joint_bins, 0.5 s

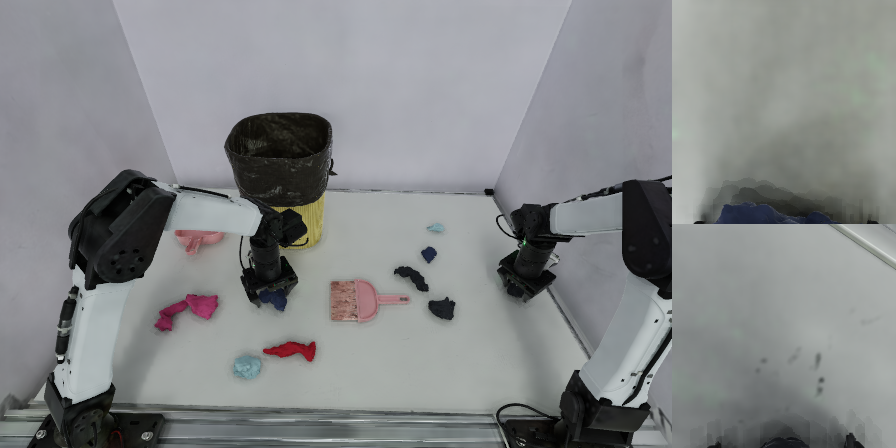R joints -5 106 62 -39 9 55, 331 -452 16, 8 -16 -98, -86 -51 1, 50. L joints -39 122 84 -54 -1 -70, 300 156 14, 0 3 -100, 50 -86 -2, 69. Camera -172 11 655, 76 -1 -65, 1 -100 2

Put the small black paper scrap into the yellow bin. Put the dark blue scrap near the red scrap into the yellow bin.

128 127 128 128 128 127 70 128 128 128 128 128 128 124
